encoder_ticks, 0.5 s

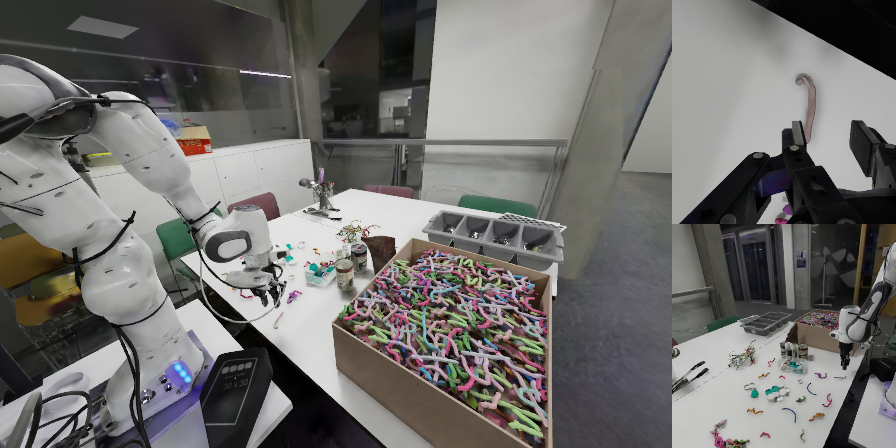R joints -10 -14 0 -175 -1 162 -37, 288 -53 90, 0 -2 -100, -48 88 -1, 37. Camera 6 -647 641, 66 63 -41, 66 -74 -7
1940,1890,2044,52,2040,3894,1624,37

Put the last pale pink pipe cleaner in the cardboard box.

1958,1952,2034,74,2077,3927,1612,37
